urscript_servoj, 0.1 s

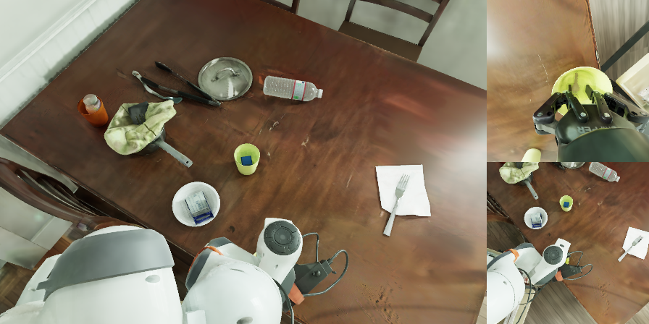R joints 75 -27 -151 -146 -50 164 -68, 382 165 19, 0 -1 -100, -77 -64 0, 37. Camera 317 -4 1011, -1 45 -89, 100 1 -1
servoj([1.3080, -0.4691, -2.6303, -2.5531, -0.8751, 2.8647, -1.1891])
rq_move(144)

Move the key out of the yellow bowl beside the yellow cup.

servoj([1.3065, -0.5113, -2.6347, -2.5214, -0.9047, 2.8644, -1.1717])
rq_move(145)
